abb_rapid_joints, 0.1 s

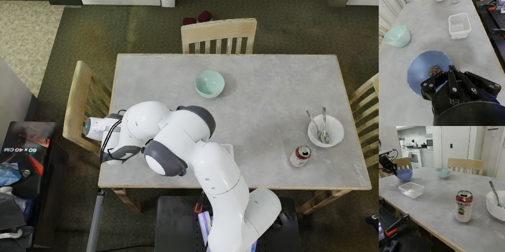R joints 43 39 11 -106 -41 106 -9, 402 311 75, 15 -70 -70, -98 -1 -20, 6. Camera -151 159 1333, 45 1 -89, 1 -100 -1
MoveAbsJ [42.6,38.9,10.8,-106.1,-40.7,105.6,-8.7], vmax, fine, tool0;
g_MoveTo 6.4;

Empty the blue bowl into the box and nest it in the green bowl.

MoveAbsJ [42.3,34.4,11.4,-107.8,-39.2,102.8,-10.8], vmax, fine, tool0;
g_MoveTo 0.2;
